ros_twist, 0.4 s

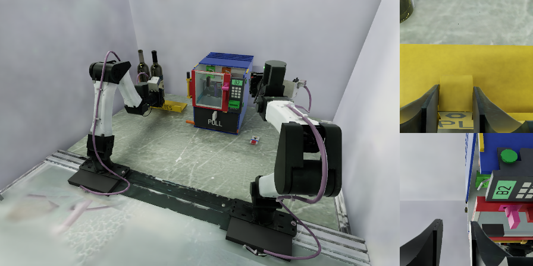R 340 -181 338, 98 21 -3, -2 -5 -100, 18. L 516 332 78, 99 3 -13, 3 -100 0, 24. Camera -447 -266 627, 77 29 -58, 35 -94 0

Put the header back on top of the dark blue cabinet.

right_twist: {linear: {x: 0.008, y: -0.103, z: -0.002}, angular: {x: 0.00, y: 0.00, z: -0.01}}
right_gripper: {position: 0.017}
left_twist: {linear: {x: 0.054, y: -0.035, z: 0.106}, angular: {x: -0.05, y: -0.03, z: 0.13}}
left_gripper: {position: 0.000}
